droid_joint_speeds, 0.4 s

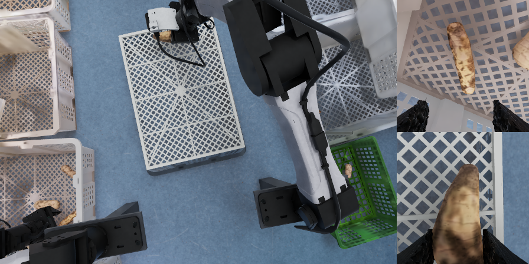R joints 18 157 111 -29 -20 -71, 496 -10 173, 13 40 -91, 99 0 14, 40. L joints 86 146 41 7 -3 -25, 10 431 81, -5 -14 -99, 93 34 -9, 55. Camera 143 -17 862, 9 -2 -100, -17 -98 1

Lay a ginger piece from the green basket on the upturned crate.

[0.06, 0.00, -0.04, 0.08, 0.00, -0.05, 1.00, 0.01, 0.26, 0.20, 0.08, 0.01, -0.05, 0.47]
